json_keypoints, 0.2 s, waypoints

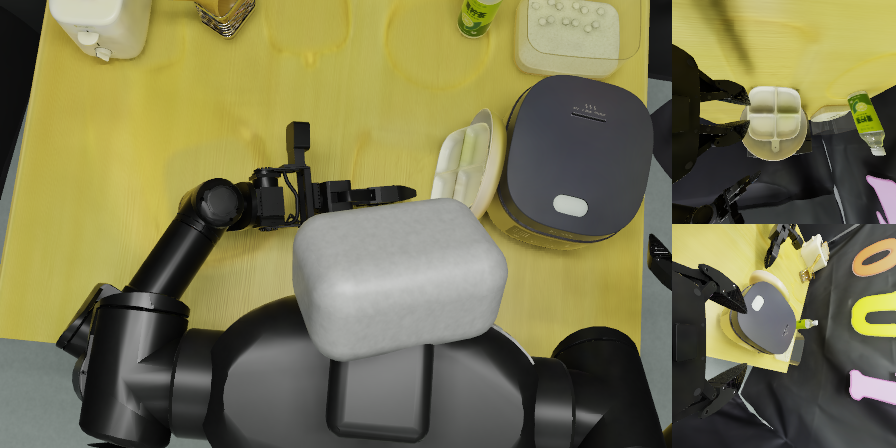R 261 -450 282, 74 30 -60, 38 -92 0, 92. L 306 -64 107, 21 -92 -34, -5 -36 93, 27. Camera 60 37 1268, 16 1 -99, 8 -100 0
{"right": {"points": [171.9, -485.9, 353.9, 239.3, -397.6, 281.8, 282.3, -501.5, 282.3]}, "left": {"points": [280.9, 45.7, 147.4, 304.3, -72.8, 128.6, 306.8, -56.0, 84.7]}}

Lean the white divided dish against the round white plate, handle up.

{"done": true}
